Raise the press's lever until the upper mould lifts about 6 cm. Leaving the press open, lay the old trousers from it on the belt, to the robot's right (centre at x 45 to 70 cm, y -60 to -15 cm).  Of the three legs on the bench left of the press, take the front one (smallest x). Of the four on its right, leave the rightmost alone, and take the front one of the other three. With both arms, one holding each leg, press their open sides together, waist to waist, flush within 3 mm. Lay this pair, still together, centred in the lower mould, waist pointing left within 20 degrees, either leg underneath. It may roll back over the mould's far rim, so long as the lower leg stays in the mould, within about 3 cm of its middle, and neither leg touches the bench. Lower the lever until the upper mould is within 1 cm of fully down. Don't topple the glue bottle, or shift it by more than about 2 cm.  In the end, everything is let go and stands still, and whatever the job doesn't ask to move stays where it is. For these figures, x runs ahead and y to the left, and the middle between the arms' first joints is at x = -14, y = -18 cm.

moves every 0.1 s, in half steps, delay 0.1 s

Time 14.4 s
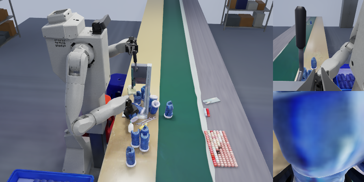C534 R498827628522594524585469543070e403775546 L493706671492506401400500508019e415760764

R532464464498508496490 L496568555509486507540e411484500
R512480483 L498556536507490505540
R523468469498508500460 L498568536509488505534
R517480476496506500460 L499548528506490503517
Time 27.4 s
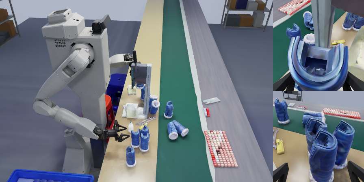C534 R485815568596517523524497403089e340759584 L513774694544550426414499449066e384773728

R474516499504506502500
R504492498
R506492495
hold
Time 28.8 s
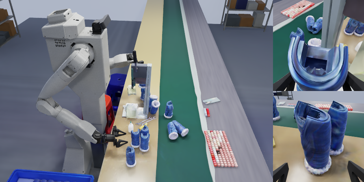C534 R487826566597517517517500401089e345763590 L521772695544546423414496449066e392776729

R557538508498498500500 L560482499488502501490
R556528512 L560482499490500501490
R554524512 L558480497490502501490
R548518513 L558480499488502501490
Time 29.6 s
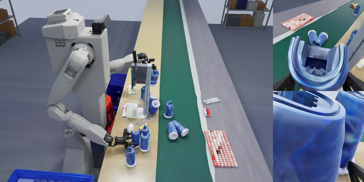C534 R505834568597516517518499402089e361773589 L542765693540535415413485453066e418780729

R501508508500498502460 L551486488490500501490
R499506506500498500460 L548488478488502501490
R499506506500500500460 L545488473488502503490
R495470507500500502460 L542492465488502503490
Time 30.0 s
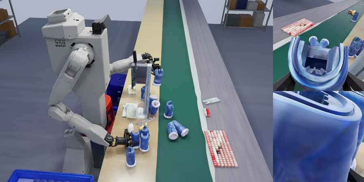C534 R506834568597516517518499402062e362773589 L552763691539530413413481455066e428780727

R491434509500498502460 L540492461490502501490
R489400507498498498490 L535496456490500501490
R491392505494498499490 L533496452490500501490
R493384505492498499490 L530498446488502501490
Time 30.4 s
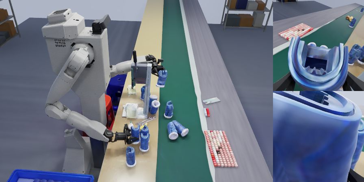C534 R506822570597517518519499402062e357771589 L559762683537525411413477457066e435781722

R497376506490498499490 L530498446490502503490
R509378511486498500490 L530498446490502503490e529500471
R520380516482496500490 L530498446490502501490
R541388525476494499490 L528498448490502501490
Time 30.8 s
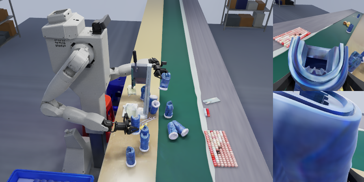C534 R507799571596520518520491402062e351767588 L564763673536520409413472460066e441781715

R556388534471494497490 L530498448490500501490
R571392542470492497490 L528498448490502501490
R579390541468492498490 L525496451490502501490
R583392537465492496490 L522496459492502501490
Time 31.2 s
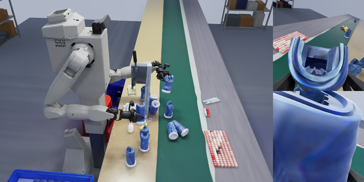C534 R517779578595525518524473407062e358771582 L569763663535515407413469462066e445781709

R579396535469492495490 L520496463492502501490
R553428524479494496490 L514498478
R551444524481494496490 L510498483
R537468522484496500490 L505500489
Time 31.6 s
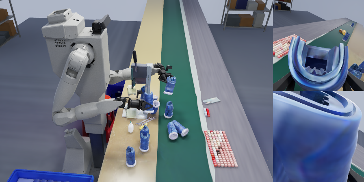C534 R530763584595527517528456415062e374777573 L573763658534512407413467464066e448781704

R548456533484494498490 L508498485498500500490
R542462519486498498490 L507498487
R567458537480496498490 L505500487
R589458552472494499490 L505500487498500500490
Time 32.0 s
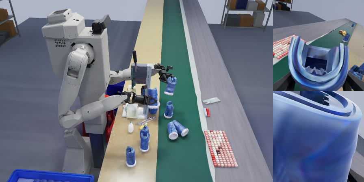C534 R538757589594529516530447420062e387780568 L574763656534511407413466464066e449781703

R611460572468492498490e664510469 L503500492
R629458576463494496490e683504479 L503498494
R643460586462492498490e699496493 L502500496
R656460599458492499490e712486506
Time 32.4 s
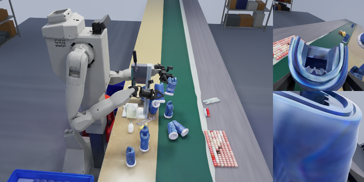C534 R551753599594532515533437430062e406781564 L574763655534511407413466464066e449781702

R667458606455492497490e722478519
R676456613453492497490e727466532 Le501500508
R664462618455492497490e709464547 Le501500508
R653470621457492497490e688464559
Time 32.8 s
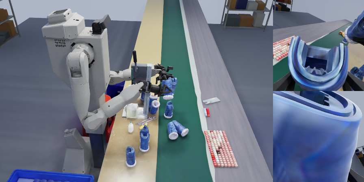C534 R567751608593535513536427441062e426780566 L574763654534510407413466464066e449781702

R620486613466494498490e641474568
R584502603473496497490e593484576 L502500504
R542514584486496498490e540498572
R500526556
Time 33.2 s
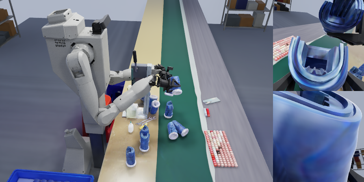C534 R584751624593536509536418456062e444778574 L574763653534510406413466465066e449781703

R485526528
R489524507
R494510505e483508530
Re487506528
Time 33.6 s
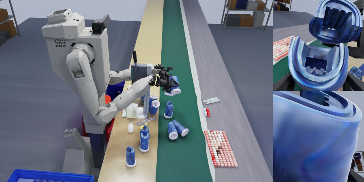C534 R582756629592537510537418457062e443779580 L574763654534511406413466465066e450781703

R497502508
R497502510
R498502504
hold
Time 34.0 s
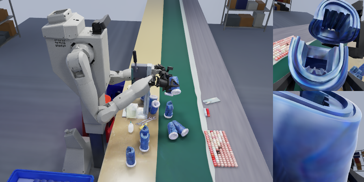C534 R582756629593537509537418456062e441780583 L574763654534510406413466465066e450781703

hold
R503498506502500498490
R505498507504500496490
R500506514506500497490
R494514517e477508543
R492522517e475508543
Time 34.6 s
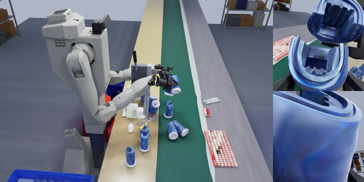C534 R582755631594534511535418455062e440780585 L574763654534510406413466465066e450781703

R490524519
R490520517
R493514509
R495512509
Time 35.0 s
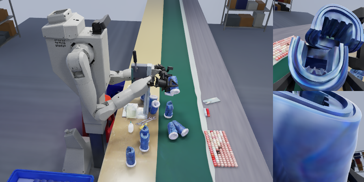C534 R581759634593534510535419454062e437781591 L574763654534511407413466464066e450781703

R493512511
R490520517
R489526523500496504490
R486536532503492508490
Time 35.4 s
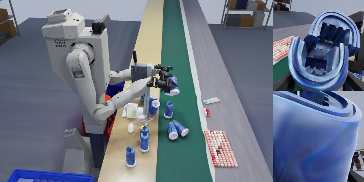C534 R581760634594533509533418454062e436781591 L574763654534510406413466465066e450781703

R482540536503490512490
R480542540503490512490 L502496500
R478542541501490512490 L502494500
R482536532501490510490 L502492500
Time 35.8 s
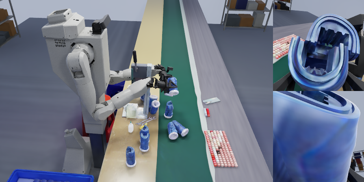C534 R580762636593534510535419454062e435782592 L574764655534511407413465464066e449781703

R481534530501490510490 L502490498
R483534530501492510490 L502490498
R483534530501492510490 L502490498
R483534530501492510490 L502490498
R483532528501492510490 L504490498
R483532528501492510490 L504488498
R483532528501492510490 L504488498
R488518517501494506490 L504488496
R493506507500496504490 L502490496
R496498500500498502490 L504488498
R500490496500500500490 L504490498
R500494498500500500520 L504492498
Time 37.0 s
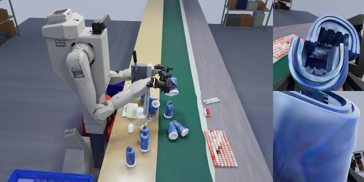C534 R580762636593534511535419454062e435782592 L574764655534511407413465464066e449781703

R500502500498500502520 L502494498
R498506502498500502519
R496506504 L494498499
R496506504 L496500498
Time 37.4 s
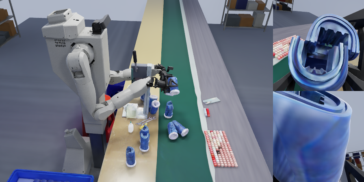C534 R580760636594533510534418454080e435782592 L575763655535511407414466463066e450781703

R498506504 L496500498
R498506504 L496500498
R468494502
R439484497
